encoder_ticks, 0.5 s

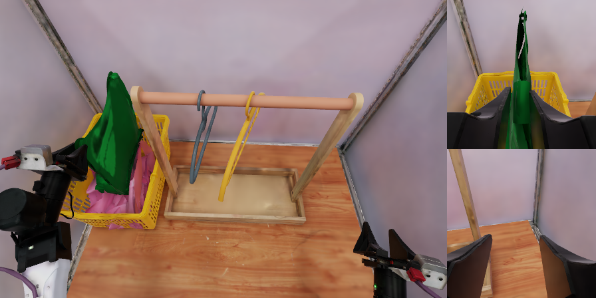R joints -27 23 41 -6 -13 2, 225 -374 380, 95 -22 20, -23 -97 0, 55. L joints 23 66 72 6 23 -2, 383 391 468, 98 -1 19, 0 -100 -5, 23. Camera 50 -1 949, 58 2 -82, 4 -100 0
1745,2305,2520,1975,1896,2076,55,2305,2801,2872,2118,2305,2031,23

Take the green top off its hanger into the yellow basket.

1745,2305,2520,1975,1896,2076,56,2179,2733,2714,2193,2171,2201,0
